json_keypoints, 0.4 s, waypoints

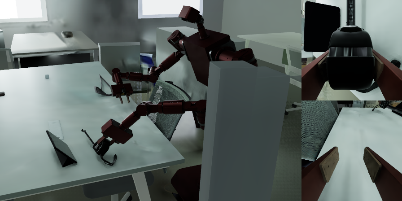R 441 -323 85, 0 85 -53, 100 0 1, 40. L 710 231 81, 62 -35 -70, -77 -12 -63, 44. Camera 978 1677 844, -32 -88 -34, -94 34 0
{"right": {"points": [440.9, -424.1, 149.1, 411.0, -322.7, 84.8, 471.0, -322.5, 85.2]}, "left": {"points": [634.6, 272.9, 165.0, 685.1, 227.1, 61.2, 734.0, 234.8, 101.1]}}

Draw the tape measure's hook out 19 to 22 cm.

{"right": {"points": [440.9, -424.1, 149.1, 410.9, -322.8, 84.7, 470.9, -322.6, 85.1]}, "left": {"points": [641.3, 295.9, 162.2, 701.5, 253.9, 64.0, 738.8, 259.5, 97.4]}}
